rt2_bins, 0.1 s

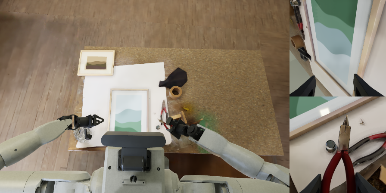R 323 -177 114, 28 55 -78, 89 -45 0, 40. L 341 249 128, 22 -73 -65, -2 66 -75, 46. Camera 75 -28 1284, 35 1 -94, 4 -100 0

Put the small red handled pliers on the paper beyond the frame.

0 138 135 128 127 129 130 255 128 128 128 128 128 128 123
